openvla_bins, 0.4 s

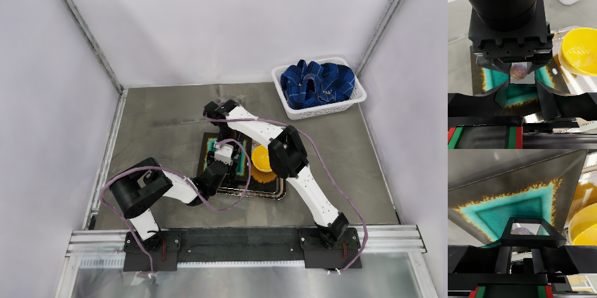R 16 21 1026, 11 43 90, 93 27 -24, 43. L 11 58 1008, 35 -54 76, 93 29 -21, 67. Camera 938, -5 -50 -86

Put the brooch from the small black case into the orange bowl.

127 115 110 130 125 133 94 128 128 128 128 128 128 166
